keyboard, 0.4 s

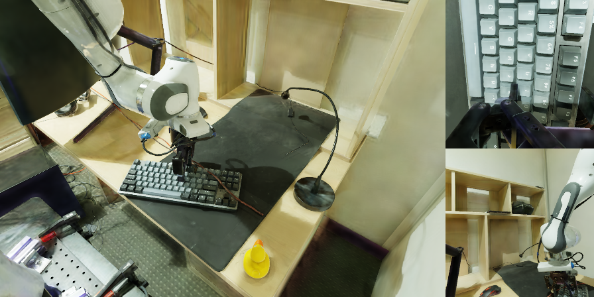R -113 592 563, -5 99 -16, 18 16 97, 67. Camera 630, 1 66 75, 100 -1 0

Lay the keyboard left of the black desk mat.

> a36 r7 w40 i1 q13 x41
